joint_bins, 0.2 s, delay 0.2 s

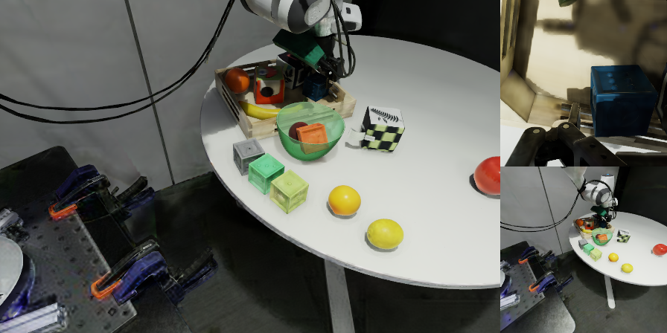R joints 6 68 -2 -60 8 145 3, 827 75 58, 26 7 -96, 4 100 9, 80. Camera 158 -384 511, 47 52 -71, 74 -67 1

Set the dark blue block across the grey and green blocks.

128 128 128 128 128 128 128 231
